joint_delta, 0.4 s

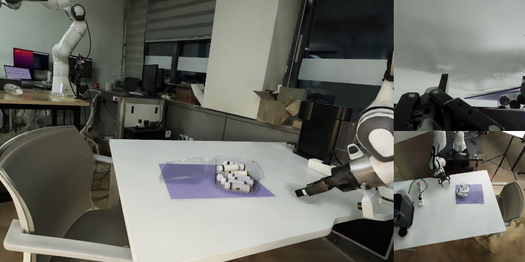R joints -31 42 3 -123 112 139 -164, 543 -164 13, 68 35 -65, -46 89 0, 88. Camera -5 384 302, 94 -29 -20, -26 -96 13

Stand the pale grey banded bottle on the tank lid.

R581373463449283602706500
